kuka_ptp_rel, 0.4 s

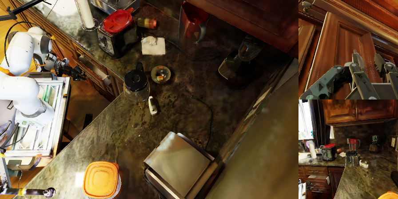R joints 88 86 13 -83 -73 85 57, 140 408 81, 92 -33 -21, -32 -35 -88, 32. Camera 635 -477 1446, 1 45 -90, 100 -2 0

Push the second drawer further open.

PTP_REL {A1 -5.15, A2 -2.67, A3 5.48, A4 3.41, A5 9.37, A6 0.95, A7 -7.74}
GRIP(46.3)
